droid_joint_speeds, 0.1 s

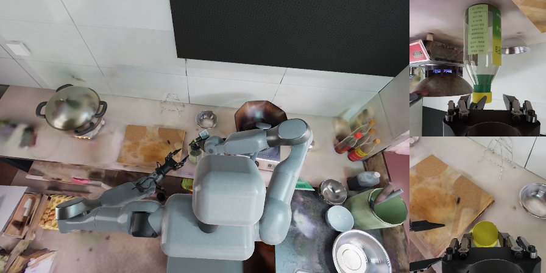R joints 47 69 -95 111 134 -11 38, 473 86 203, 43 36 -83, 64 -77 0, 47. L joints 57 -16 26 -114 137 27 9, 415 148 187, 76 -63 -17, 64 77 0, 61. Camera -96 8 1368, 47 2 -88, 5 -100 0

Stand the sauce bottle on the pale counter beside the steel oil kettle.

[0.01, -0.01, 0.01, 0.01, 0.00, -0.01, 0.00, 0.98, 0.23, -0.02, -0.26, 0.00, 0.01, -0.03, -0.06, 0.30]
